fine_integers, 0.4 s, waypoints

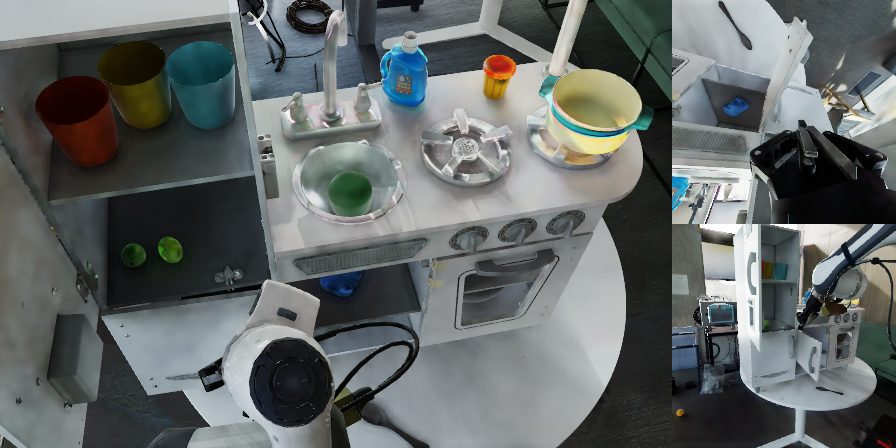R 543 -53 401, 53 2 -85, -2 100 0, 1. Camera 151 -1 1200, 54 -25 -81, -44 -90 -1
54255,-5340,40116,-288,25836,144,62

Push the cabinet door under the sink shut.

51838,-7209,35167,308,26069,-83,28
